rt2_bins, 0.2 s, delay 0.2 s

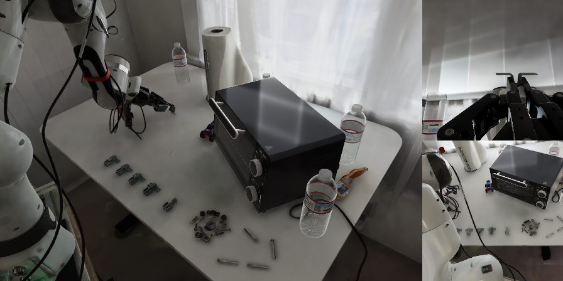R 517 426 37, 77 -14 -62, 17 99 -2, 10. Camera 190 -541 647, 35 70 -62, 86 -51 -9

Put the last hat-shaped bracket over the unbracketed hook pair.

0 128 128 127 128 128 128 255
